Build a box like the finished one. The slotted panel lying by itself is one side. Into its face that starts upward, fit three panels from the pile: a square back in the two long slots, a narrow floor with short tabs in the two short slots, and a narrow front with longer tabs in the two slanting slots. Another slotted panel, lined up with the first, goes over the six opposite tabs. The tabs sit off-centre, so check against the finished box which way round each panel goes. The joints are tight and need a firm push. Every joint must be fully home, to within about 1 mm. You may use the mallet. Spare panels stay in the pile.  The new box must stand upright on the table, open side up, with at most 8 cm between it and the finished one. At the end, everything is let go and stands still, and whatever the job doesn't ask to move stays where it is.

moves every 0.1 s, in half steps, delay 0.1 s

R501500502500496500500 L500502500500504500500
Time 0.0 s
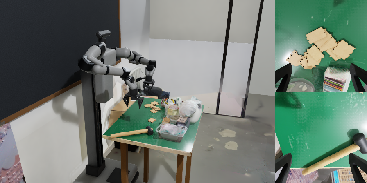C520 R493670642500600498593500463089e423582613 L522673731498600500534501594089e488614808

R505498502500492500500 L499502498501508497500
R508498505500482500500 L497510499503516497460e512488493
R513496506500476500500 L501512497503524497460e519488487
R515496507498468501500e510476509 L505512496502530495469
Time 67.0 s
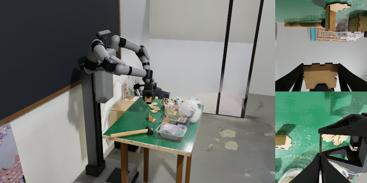C520 R520667683502594533514467593002e456586623 L520675685490532406600501490052e507595777

L500500500500500500517
L500500500500500500513
hold
hold
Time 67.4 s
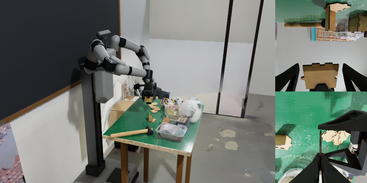C520 R520667683502594533514467593002e456586623 L520675685490532406600501490066e507595777

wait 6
R499502496 L502498506
R499502492 L503496514
R500504489498506501499 L502494523
R501506487499512503499 L503492531501496502500e498472494
R502506482499514503499 L503492531e499466492
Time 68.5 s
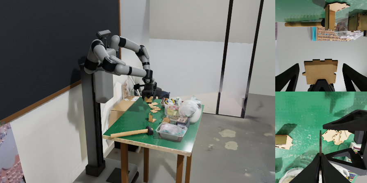C520 R521667682502594533516467593002e456586623 L520674687490531406600501490067e507594778

R502506482497522503499 L508496529507490506511
R504506482496530506499 L514490520508482510511
R500502489498520505499 L501498521507486508506
R506498487497522503498 L505508526510480511500
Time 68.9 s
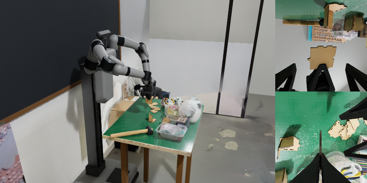C520 R521669679505595531532469590002e453585622 L521672692495533406600506497076e506589778

R507500485496534506498 L506510523513472519500
R506502483495538508498 L503508525515468522500
R506502483494536507498 L507508530516466522500
R507502485494538507498 L506508528516468520500
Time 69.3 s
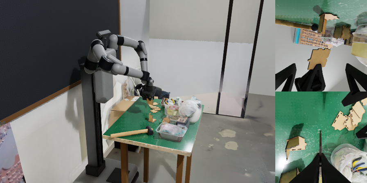C520 R523669676508596527552473581002e451584621 L522674695508541409597518516076e503585782

R505502483495538508498 L506508528516468520500e476488539
R505502483496538508498 L506510528516468520500e474492539
R505502483496538506498 L508508529515466522500
R503502484495536508498 L503514531515468524500
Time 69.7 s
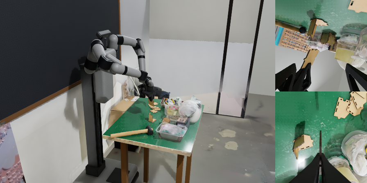C520 R525670673511597522574477564002e450583620 L523675700520552417588528539076e499582788

R505502485495536508498 L501510527516468522500
R507502485496536508498 L503508526516468520500
R504504488496536508498 L503508526516468520500e481492524
R503504490496536508498 L504508528516468522500e481494524
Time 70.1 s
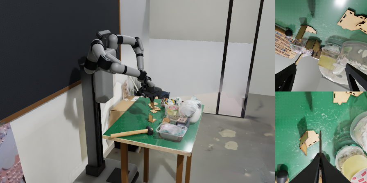C520 R527670668511598516589483541002e450583621 L524677704528564429572535560076e496579791

R504502492496536508498 L505506526515466522500
R504502492496536508498 L498512529515468522500
R505502490496538508498 L499510526514468520500
R505502492496536508498 L503506525514468520500
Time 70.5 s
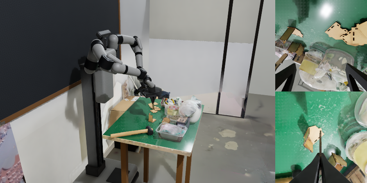C520 R528672665510599510598489516002e452583621 L524679709533575443550538578076e494578794

R508500493496536508498 L503506525515470522500
R508504493498536507498 L503504525515470522500
R506506493498536507498 L502504523514470520500
R504506492498524505498 L499504515509482512500
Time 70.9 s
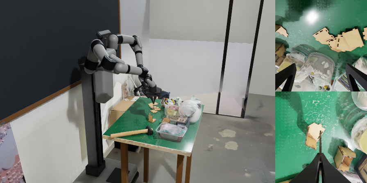C520 R529671663507600505599494491002e455585623 L525680714532585458525535590076e493576795

R507504495499520503498 L497504514509484512500
R506504493500524504498 L498506518512480515500
R507504491498524505498 L499504515509480514500
R506504493497522503498 L497504514509484512500
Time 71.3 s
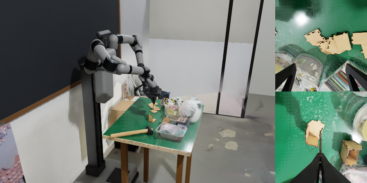C520 R530672661504600502597497474002e458587624 L526680717529590468510531595076e493576795

R507504495499522503498e512522504 L497504514509484514500
R506504493499522503498 L500502513509484512500
R502508495500518504498 L500502511505486509500
R500508496500516504498 L496504512505488509500
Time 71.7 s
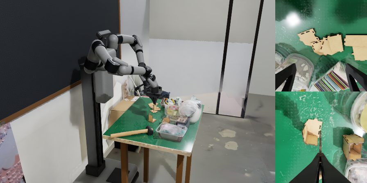C520 R531672659503600500592498460002e460590625 L526681719525594475497526596076e493576795

R503506497499518503498 L498504511506488511500
R502508495499518503498 L500504511508486510500
R503510497499514503498 L500504511507488508500
R503510497499510503498 L498504507504494505500
